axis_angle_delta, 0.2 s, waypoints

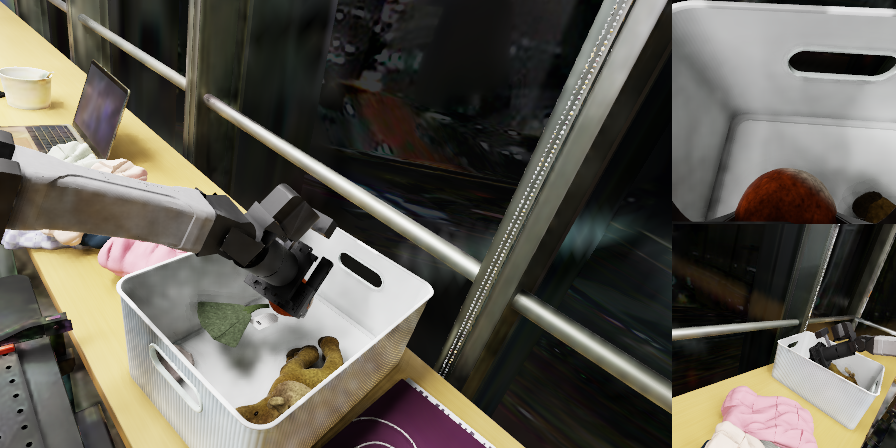R 656 33 71, 70 24 -67, 32 -95 -1, 60. Camera 310 -412 551, 59 64 -48, 79 -57 21

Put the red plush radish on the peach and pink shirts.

position: -0.3 -0.2 3.6; rotation: 0.33 -0.91 -0.25 2.0; gripper: 2.0
